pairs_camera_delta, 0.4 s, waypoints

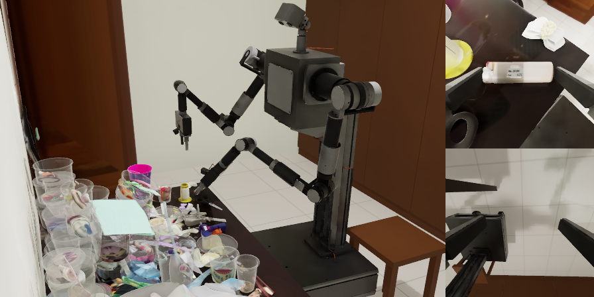R -193 -18 2302, 2 94 34, -33 -32 89, 82. L -96 174 1988, -58 64 49, 38 -32 87, 80. Camera 864, 0 -94 -34

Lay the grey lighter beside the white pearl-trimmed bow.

R: position x=+1 y=+0 z=+2 rotation rx=+0.0 ry=+0.1 rz=-0.1 | L: position x=+0 y=-7 z=-3 grip=+2
